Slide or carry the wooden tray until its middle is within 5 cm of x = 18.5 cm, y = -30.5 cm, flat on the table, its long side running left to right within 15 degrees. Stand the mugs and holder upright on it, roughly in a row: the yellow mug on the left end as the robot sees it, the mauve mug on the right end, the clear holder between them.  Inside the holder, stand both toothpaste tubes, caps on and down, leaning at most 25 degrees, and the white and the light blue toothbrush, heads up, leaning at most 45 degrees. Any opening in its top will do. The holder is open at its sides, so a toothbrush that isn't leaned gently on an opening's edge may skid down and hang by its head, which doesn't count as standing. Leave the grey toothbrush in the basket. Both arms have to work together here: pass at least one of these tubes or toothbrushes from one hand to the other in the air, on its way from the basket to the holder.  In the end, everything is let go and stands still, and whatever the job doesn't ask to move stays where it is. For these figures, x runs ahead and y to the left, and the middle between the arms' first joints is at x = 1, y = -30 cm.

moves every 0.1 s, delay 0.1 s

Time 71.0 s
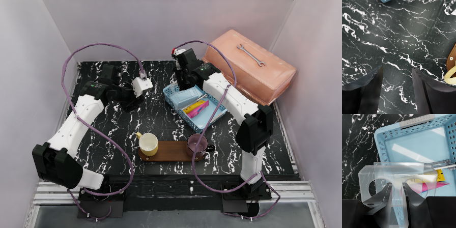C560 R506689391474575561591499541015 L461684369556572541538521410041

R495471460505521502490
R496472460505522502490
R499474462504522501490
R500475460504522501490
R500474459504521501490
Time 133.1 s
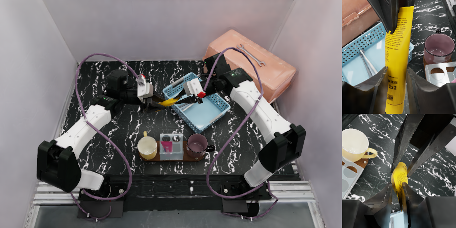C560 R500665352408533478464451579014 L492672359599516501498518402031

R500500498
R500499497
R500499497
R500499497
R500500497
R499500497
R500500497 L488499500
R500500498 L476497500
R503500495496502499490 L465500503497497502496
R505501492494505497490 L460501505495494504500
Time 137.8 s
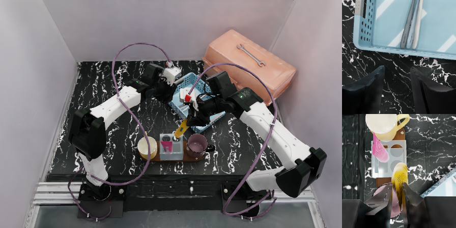C560 R510677336420560499499501600014 L494700387554568550569499427037

R496501495
R496501495
R496501497
R498500500
R498499502
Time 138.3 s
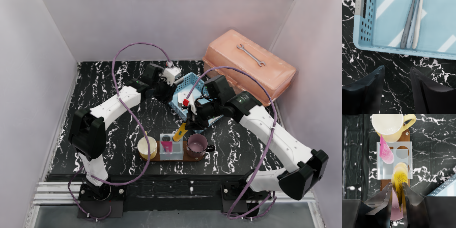C560 R509677333420560498498502600014 L494700387554568550569499427037

R499499503
R499499503
R500500503
R500500502
R500503502
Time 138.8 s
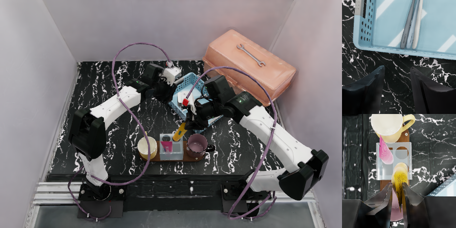C560 R509677333420560498499502600014 L494700387554568550569499427037

R501506501
R501507501
R502507501
R502506502
R502504502
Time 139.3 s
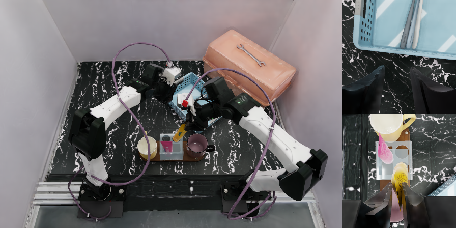C560 R509680333420560498499502600014 L494700387554568550569499427037

R503504502
R503505502500501501490
R503506502
R501506502499501500490
R500506502
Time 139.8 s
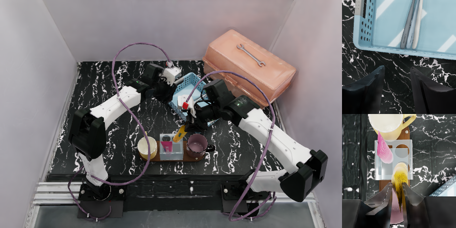C560 R509682333420560498499502600013 L494700387554568550569499427037

R498508503498502498490
R498508503498501498490
R497508503498502497490
R495510504497502496490
R493512503497501494490
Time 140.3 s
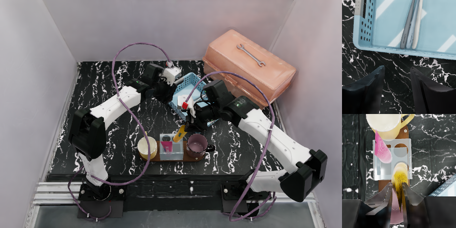C560 R509683333420560500501502600013 L494700387554568550569499427037

R492512504497501493490
R493510504497502493490
R493507504498502493490
R493503504498502494490
R493503504499502493490
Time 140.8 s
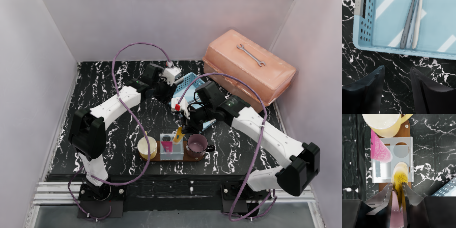C560 R506688334425566498502505600013 L494700387554568550569499427037

R493503504498502493490
R494504503498502493490
R496503503498502494490
R497504502498502494490
R496504502498502493490
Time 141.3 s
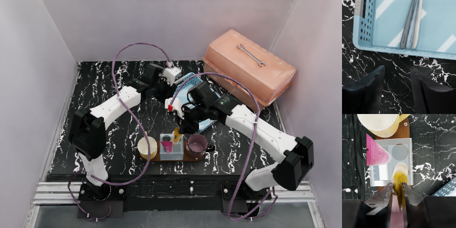C560 R503690334429570499504505600013 L494700387554568550569499427037

R495505502498501493490
R495506502498501492490
R497505502498501493490
R497505502499501494490
R497505502499501494490
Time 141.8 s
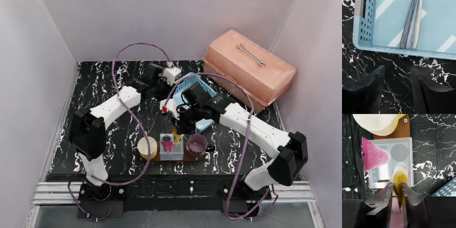C560 R501692335434575498505506600013 L494700387554568550569499427037

R497506501499501493490
R497507502499501493490
R498508501499501494490
R499508501499501495490
R499507501499500496490
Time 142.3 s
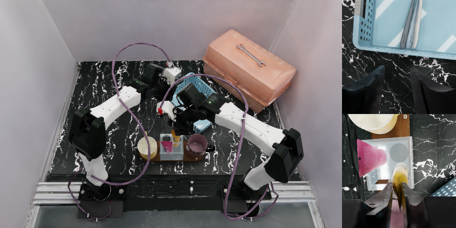C560 R500695335438578499505506600013 L494700387554568550569499427037

R499508502499500496490
R499509502499500497490
R499508501
R499506501
R500505501
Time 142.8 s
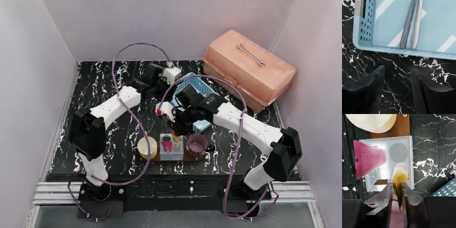C560 R500697335439580499506506600013 L494700387554568550569499427037

R500505501
R500506501
R500506501
R500505501499500498521
R500504500500500498521
R500502500500500499519
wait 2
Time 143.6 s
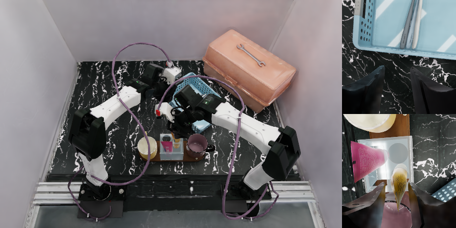C560 R500698335440580498506506600033 L494700387554568550569499427037

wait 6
R507491500 L512503504500501500500
R514481500 L523505509
R520473501500502501500 L537508514500503500500
R523465501501502503500 L545511517500503500500
R525462500502503504500 L544513517500502500500
R522463499503505507500 L542513518500501500500
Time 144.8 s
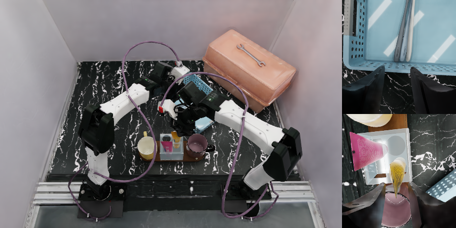C560 R504694336442581500509506599033 L505702391557567547565499424037

R517467498504507509500 L541511519501500500500
R515472499504509511500 L542510520501500500500
R510482498502507509500 L528508514
R509486500501509509500 L528511512500500501500
R506487503501510509500 L529513513
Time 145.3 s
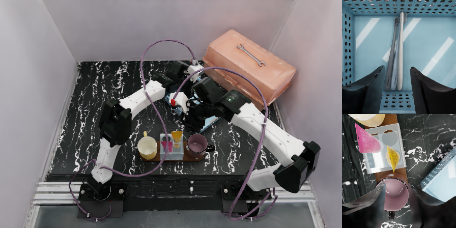C560 R510684337435576511517501598033 L520706397560566545561499421037

R508486504502512511500 L538513518501500500500
R506486504502509509500 L529514512
R507483505504511511500 L521527506
R507482507504512511500 L513531505498499502500
R508484508504513511500 L514530509
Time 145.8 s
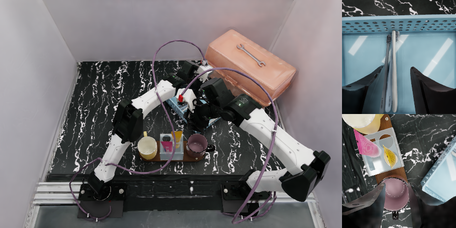C560 R512680337431569519528501596033 L531711400561566544559499419037

R507486507504511509500 L513523509
R507484509505512510500 L510519507
R508485510505513510500 L509511506503498498500
R510484511505514510500 L508507507504498498500
R509482510505513510500 L506508506503498498500
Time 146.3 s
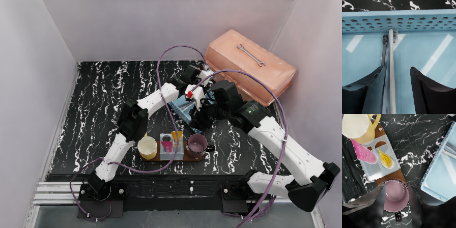C560 R515676339428562531540501592033 L534719401560568542558498419037

R508484510505512509500 L504511503
R507487509504511508500 L502513502
R507489509504510507500 L502512501
R506491509504509506500 L502512501
R506490509504508506500 L501511501
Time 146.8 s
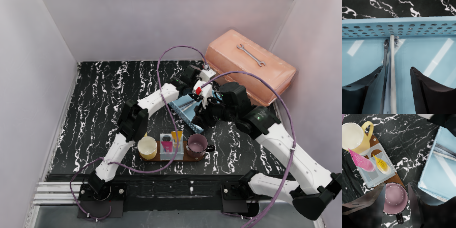C560 R517671340427554541550502587033 L535719402562566544559499419037

R506491508504508506500 L501510501
R505492508503507505500 L500507501
R504494506503505504500 L499504501
R502495506502504503500
R502496506502503502500
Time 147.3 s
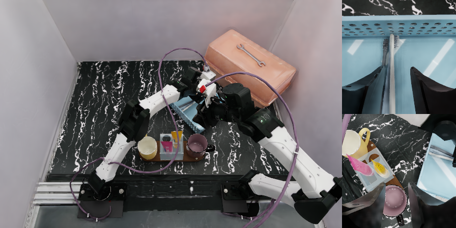C560 R518669341427551546555502584033 L535722403560566544560499420037

R502497505502503502500
R502497505502502502500 L499498500
R502497504502502502500
R502497503
R500498501 L500498500
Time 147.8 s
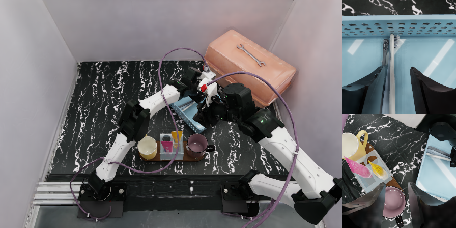C560 R518669342428550548557502582033 L535722403560566545560499420037

L500498500
L500498500
L500498500
L500498500
L500498500
L500498500
L500498500
L500498500
L500498500
L500498500
hold
L500498500
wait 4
L503500505503500497479
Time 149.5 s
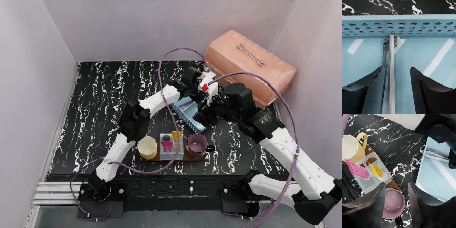C560 R518668343428548549557502582033 L535722403560566544560499420037

L505502510505499493479
L506507513506499492485
L507509513506499492500
L508504511506500492500
L507506510505500493500
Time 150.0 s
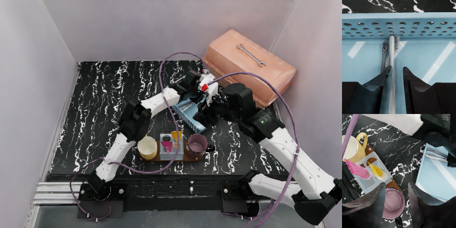C560 R518668343428548549557502582033 L536725404562563547560500420016

L504508506502500495500
L502509505501500497500
L502510504
L501512503
L500516502
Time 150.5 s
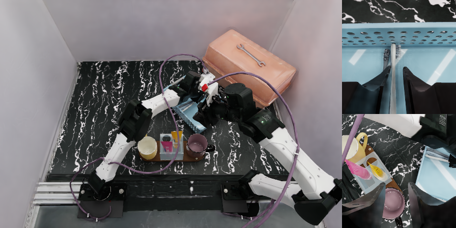C560 R518668343428548549557502582033 L538725405565558549560501420016

L499520501
L499523501
L499524501
L499522501
L499519501
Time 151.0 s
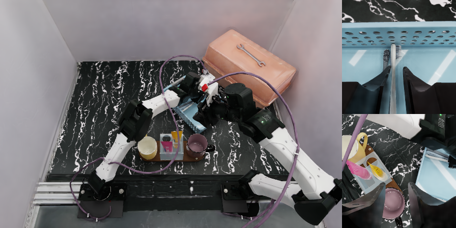C560 R518668343428548549557502582033 L538727405565558550560501420016

L499517501
L499516501
L499516501
L498516501
L498515500498500500484
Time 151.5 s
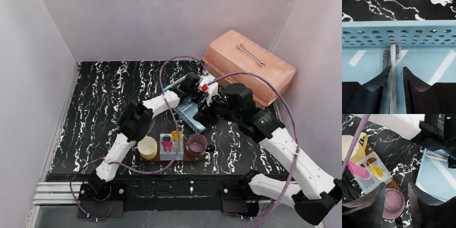C560 R518668343428548549557502582033 L538728406565557550560501420016

L498512500498500500484
L499505500499500500492
L499501500500500500494
L500501500500500500494
L500501500500500500494
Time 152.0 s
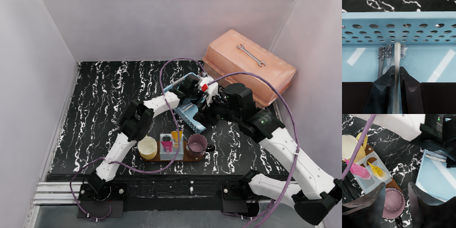C560 R518668343428549549557502582033 L537731406565558549560500420007

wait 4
L500494499
L501488499
L502485497500504500494
L503483495500508500494
L505480492500516500494
L506477491501522500494
L508474491502527499494
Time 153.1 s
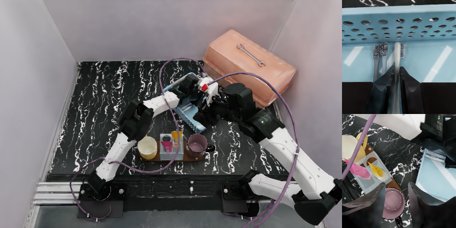C560 R518668343428549549557502582033 L538732404568559543555497416007

L509475489503530499494
L508477487503529499494
L508477484502528500494
L506467485502521498494
L505456488503514495494
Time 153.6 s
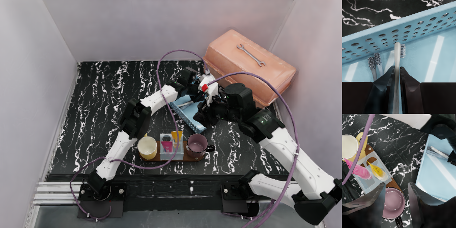C560 R518668343428549549557502582033 L541726403579557522529497404007

R499497506500496501500 L502446490503509492494
R497495511499493502500 L502435494504505490494
R497494511499492503500 L502433496505504490494
R493487512500488505500 L503421498507503487494
R492480504502488506500 L504426497507502488494
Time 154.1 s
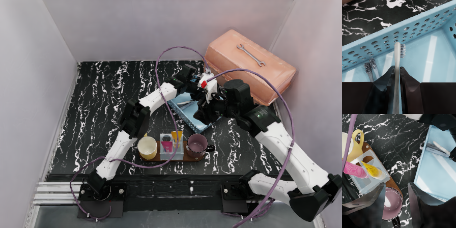C560 R519672346428552546556506583033 L542721402583553515521494402007

R491474508503485507500 L505420498507502486494
R490475511502483508500 L506417498507501484494
R491478509502485507500 L505428498506501486494
R491480509501484507500 L504423498507501484494
R490479507501482507500 L503418497508501482494
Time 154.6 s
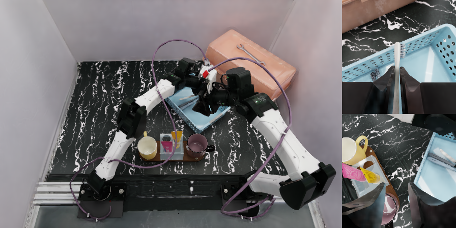C560 R518669353421549537547510588033 L543708402589543516521494402007

R491477505502484507500 L502428496507501485494
R492478508502484507500 L503421497508501483494
R493483500502486506500 L502429497508501486494
R492479506501483507500 L487433494508501484494
R492479511500481508500 L472436491508500482494
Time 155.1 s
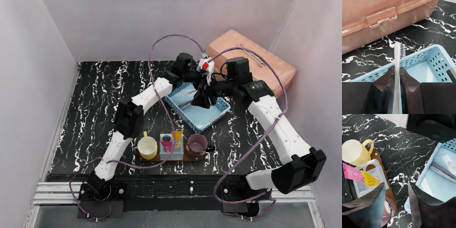C560 R516666357414545525534514593033 L545697403593531518520494402007

R492478513499480509500 L464437491508499481494
R494484505499484507500 L475432497511499482494
R495485498499485507500 L476435497514500482494
R494481497500484507500 L472448491513500484494
R494477504500483509500 L461461486510500485494
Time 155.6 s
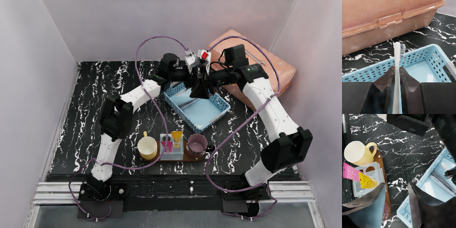C560 R515664364410542511520518596033 L533691402596518522523492403007

R495482503499486508500 L468460490510500487494
R497489497497488506500 L466454493512499486494
R498488491497490506500 L465452491513499485494
R498483493499490507500 L460457484512500485494
R498484493500492506500 L468457487512500487494
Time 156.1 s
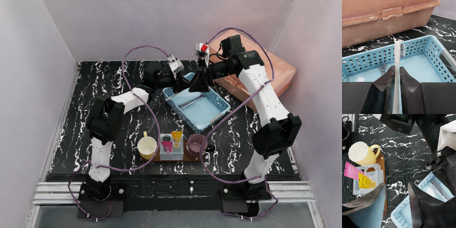C560 R514662369408539500508520598033 L519693399597508524525491404007

R499487493499494506500 L470454484513499487494
R499489491499495505500 L472452477514498487494
R499487491500496505500 L467453469514497486494
R499487492500496505500 L475453476513498488494
R499487493500497505500 L480449474514496488494
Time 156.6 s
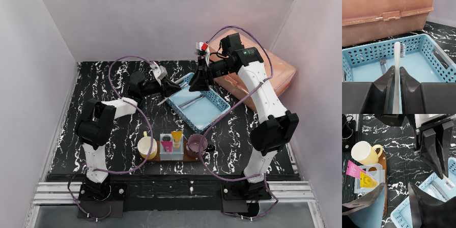C560 R514661368407538497505520598033 L506690392596496528527493404007

R498488494500497505500 L487447469514495489494
R499493496500498503500 L488450459514494490494
R499496498 L491452470513494491494
R500498499 L498452474512493492494
L503460478510493493494
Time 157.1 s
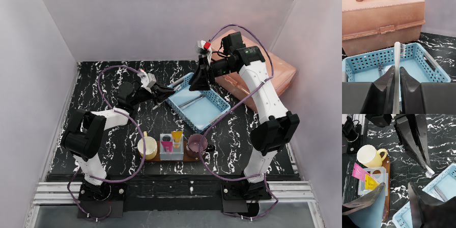C560 R513658367406534494501520598033 L499680381594484529530501405007

L504468477507493495494
L503469480507493496494
L501470485507492496494
L499475490506492497494
L499481493505493498494
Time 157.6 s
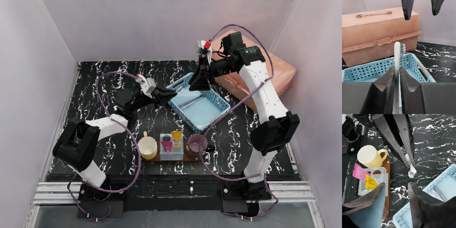C560 R513658367406533494501520598033 L501673373593478531533505406007

L500484494504494498494
L500485494503494499494
L501484492503495499494
L500482492504494499494
L499484494504495499494
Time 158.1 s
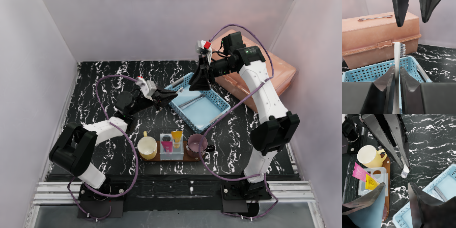C560 R513658367406533494501520598033 L502670370591476533535507407007

L499488496503495499494
L499491499502495499494
L499491499501496499494
L499490499502496499494
L499489499502496499494
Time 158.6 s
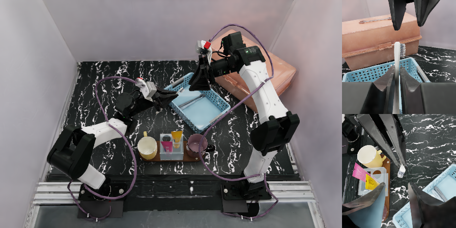C560 R513658367406533494501520598033 L502669369591475534537507407007

L499490499502497499494
L499493500
L499498501
L500502502
hold
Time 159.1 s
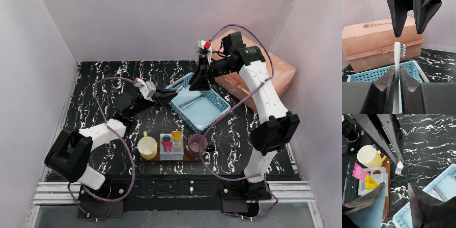C560 R513658367406533494501520598033 L501667368590474536539509409007

hold
hold
R492505502498500500500
R486509504
R485509504497501500500
R483508503
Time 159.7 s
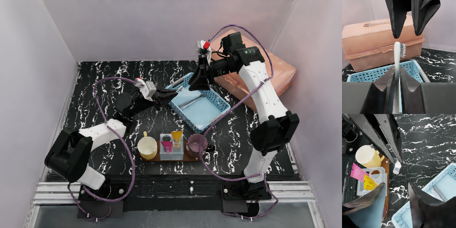C560 R513659368406534495502521598033 L501667368589474536540509409007

R481505501
R481503499
R483500498
R485498498
R486497497
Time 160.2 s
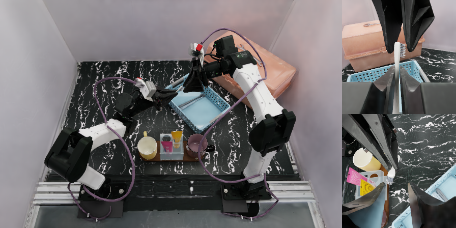C560 R508663369406535495503524597033 L501667369589474536540509409007

R486497497503499501500
R486496496503499501500
R488494496503499502500
R491494496503500502500
R494493496 L501498499
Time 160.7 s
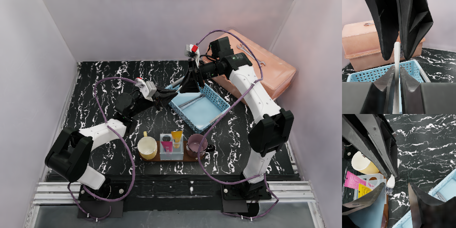C560 R505665369406534494503525597033 L501667369589474537540508409007

R495491496503499501500 L500497499
R495488495504499501500 L500496499
R495488495504499501500 L500496499
R496488495504499501500 L500496499
R498489496504499502466 L500496499
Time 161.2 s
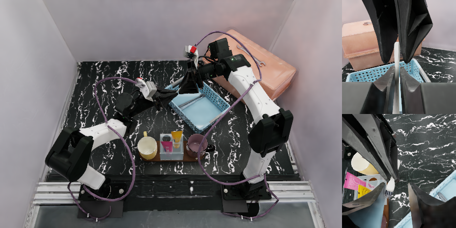C560 R504666369406535494503525597033 L501668369590475536539508408007

R499490498503500501466 L499496500
R500494500502500501478 L499497500
R501497503502500501487 L501499498
R501497503501500501487
R500497503501500501487
R500497502
R499498501
R499498501
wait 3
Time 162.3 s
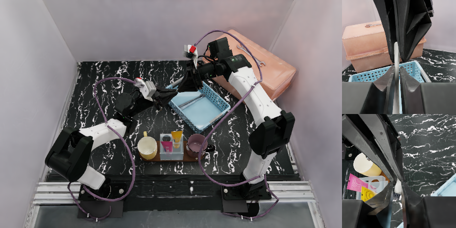C560 R503663367406534494503523597013 L501667369589473537541509409007

hold
L501502499
L501502499
hold
L501502499
L501502499
hold
L501502499
hold
L501502499
L501502499
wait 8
L501501499499500501518
L501501499499500501518
L501501500499500501516
R501502498498500499489 L498499503
R502503498498500499490 L497498504
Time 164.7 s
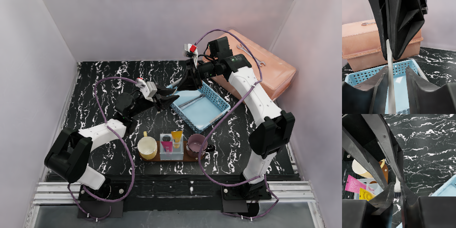C560 R502662368406533495502521598010 L502667368590475535538509408024

R502503498498500499490 L497498504
R502503498498501499490 L497498504
R502503498 L486501499
R502503498 L475504495
R502503498 L462510494499497502512
R502504499498501498490 L454516495497496504512
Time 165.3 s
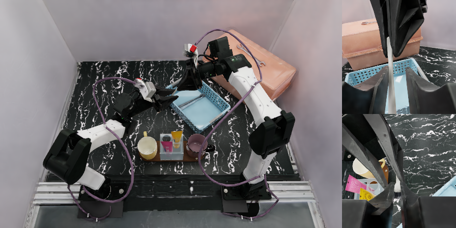C560 R502662368405532494501520598010 L499668367590476536538508408025

R502505499497501498490 L461513498497496504509
R501503493497504494490 L471515509493494508500
R500501487497506491490 L480519518488493513500
R498497477497510485490 L481523528485491517500
R496491468497513481490 L480518534486489519500
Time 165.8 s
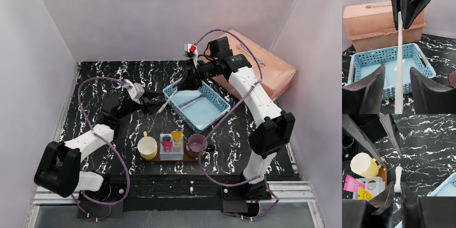C560 R503663368407535497505521598010 L488672367591487540541504409036

R494486460497515479490 L478517535486488520500
R496483460498517477490 L477522535485487521500
R499490463498519476490 L476526536484487522500
R499497464497521475490 L474532539483486523500
R499510466496521476490 L473535538483486524500
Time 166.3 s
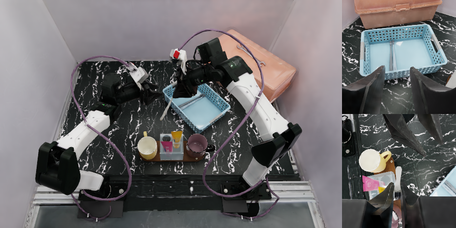C560 R497657354417555507520517596010 L484673377587513547548498412036

R498515469497520477490 L472534537483486525500
R499517473498520479490 L471531536484486525500
R499515475500519481490 L470529536485486525500
R500510482501517485490 L469528533486487524500
R501507489501514488490 L470527529487488522500
